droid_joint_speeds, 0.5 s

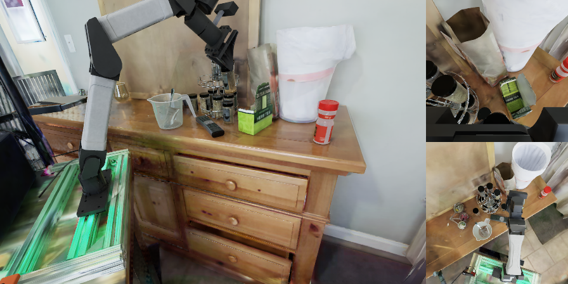R joints 14 114 131 -58 2 4, 486 115 231, 75 14 -65, 16 -99 -3, 41. Camera 207 -587 340, 25 85 -47, 95 -32 -7

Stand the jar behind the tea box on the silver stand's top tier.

[0.14, -0.13, 0.02, 0.01, -0.34, -0.24, 1.00]
